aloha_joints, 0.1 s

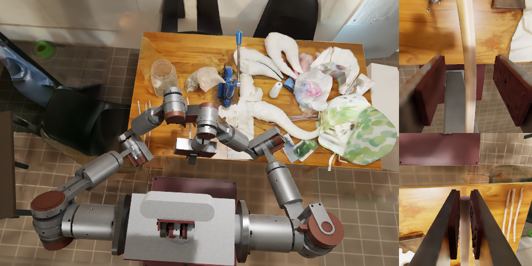R joints 161 -105 -130 -93 66 130 -93, 279 12 246, -3 22 -97, -1 97 22, 8. L joints -135 -114 142 -97 -36 128 -82, 419 20 244, 1 -15 -99, 4 -99 15, 39. Camera 28 -49 1312, 31 2 -95, 6 -100 0
[-2.355, -1.981, 2.477, -1.691, -0.620, 2.237, -1.426, 0.46, 2.807, -1.837, -2.263, -1.623, 1.151, 2.269, -1.624, 0.09]

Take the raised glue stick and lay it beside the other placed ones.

[-2.357, -1.984, 2.476, -1.682, -0.620, 2.240, -1.441, 0.00, 2.807, -1.837, -2.262, -1.623, 1.151, 2.269, -1.624, 0.00]
